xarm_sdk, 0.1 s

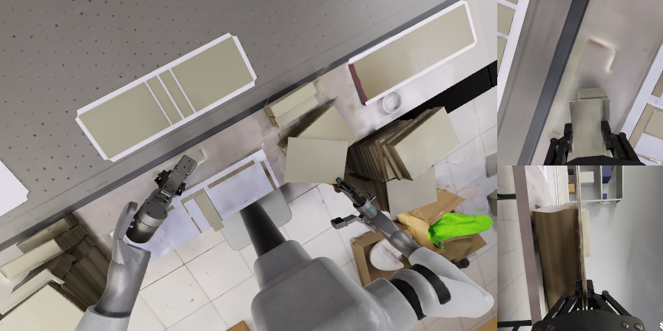R 138 -333 70, 95 32 1, -1 0 100, 4. L 427 170 62, 10 -20 -97, -89 -45 0, 37. Camera 522 8 810, -23 -9 -97, -44 -88 19
right.set_servo_cartesian([137.7, -332.7, 70.1, 89.7, 0.0, 108.4])
right.set_gripper_position(49)
left.set_servo_cartesian([426.5, 169.7, 61.7, -179.8, -13.2, -63.5])
left.set_gripper_position(439)

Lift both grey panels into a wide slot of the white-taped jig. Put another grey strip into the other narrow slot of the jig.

right.set_servo_cartesian([139.7, -325.7, 75.3, 89.3, 0.1, 109.3])
right.set_gripper_position(0)
left.set_servo_cartesian([416.3, 169.7, 70.8, -180.7, -13.8, -61.4])
left.set_gripper_position(383)
